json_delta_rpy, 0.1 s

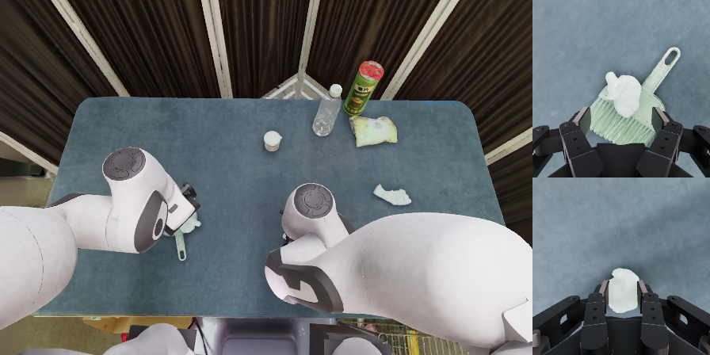R 318 -76 37, 0 1 -100, -92 39 0, 30. L 345 240 83, -1 -1 -100, -80 61 0, 68. Camera 160 -1 851, 37 1 -93, 7 -100 1

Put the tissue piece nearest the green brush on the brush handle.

{"right": {"position": {"x": 0.6, "y": 17.6, "z": 7.5}, "rotation": {"roll": 0.0, "pitch": 0.1, "yaw": 0.3}, "grip": 0.00}, "left": {"position": {"x": -9.6, "y": 26.7, "z": 4.5}, "rotation": {"roll": -0.1, "pitch": 0.0, "yaw": 3.4}}}
